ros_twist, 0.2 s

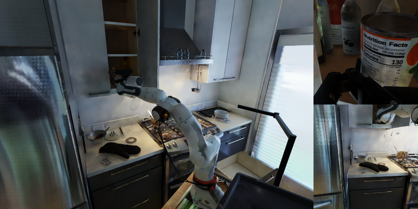R 943 -88 620, 99 -10 -10, -9 -100 1, 76. Camera -274 707 870, 64 -70 -33, -74 -68 0

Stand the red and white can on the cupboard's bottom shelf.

twist: {linear: {x: 0.014, y: -0.009, z: -0.040}, angular: {x: 0.02, y: -0.01, z: -0.01}}
gripper: {position: 0.035}
